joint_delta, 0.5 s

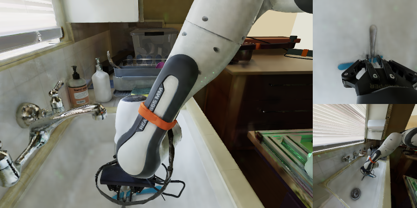R joints 4 47 -7 -111 35 165 58, 617 -42 16, 14 8 -99, 99 -2 14, 31. Camera 531 344 539, -4 -90 -44, -100 4 0

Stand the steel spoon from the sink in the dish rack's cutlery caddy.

R499500502500501500499469
